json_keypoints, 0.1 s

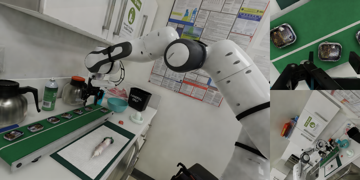R 732 170 84, -2 0 -100, -3 100 0, 67. Camera 35 532 432, 69 -69 -23, -63 -72 29
{"arm": {"points": [733.4, 170.6, 203.9, 732.7, 127.2, 84.0, 730.5, 213.7, 83.9]}}

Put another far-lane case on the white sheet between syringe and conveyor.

{"arm": {"points": [735.9, 170.9, 188.5, 735.0, 127.7, 68.5, 733.5, 213.8, 68.4]}}
